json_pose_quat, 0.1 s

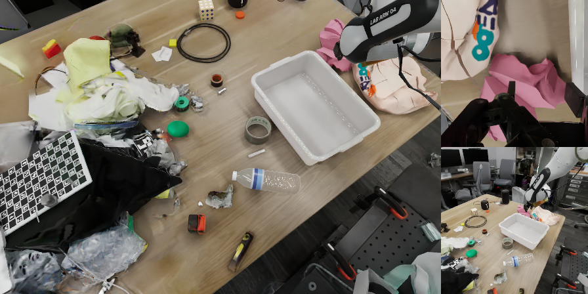R 582 -334 147, 23 -23 -95, 40 91 -12, 55. Camera 310 406 826, 35 -28 -89, -62 -78 0
{"arm": {"position": [0.582, -0.334, 0.147], "rotation": [0.137, 0.195, 0.967, -0.091], "gripper": 0.055}}

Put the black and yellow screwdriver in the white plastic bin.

{"arm": {"position": [0.557, -0.292, 0.156], "rotation": [0.129, 0.222, 0.962, -0.089]}}
